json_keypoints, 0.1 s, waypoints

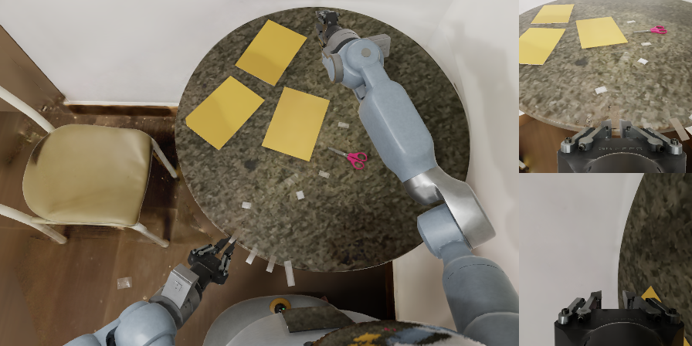R 821 -142 111, 86 11 -50, -50 -6 -86, 29. L 279 113 33, 60 -46 -65, -61 -79 0, 12. Camera 115 62 913, 34 -3 -94, -7 -100 0
{"right": {"points": [718.7, -154.4, 171.8, 833.8, -140.1, 132.5, 809.2, -143.0, 90.1]}, "left": {"points": [206.2, 168.4, 111.2, 268.8, 100.4, 33.0, 288.3, 125.6, 33.2]}}

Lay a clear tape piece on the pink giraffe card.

{"right": {"points": [718.9, -154.9, 171.3, 834.2, -140.2, 132.4, 809.0, -143.2, 89.0]}, "left": {"points": [347.9, 133.6, 123.7, 414.7, 69.0, 47.0, 426.9, 84.8, 47.0]}}
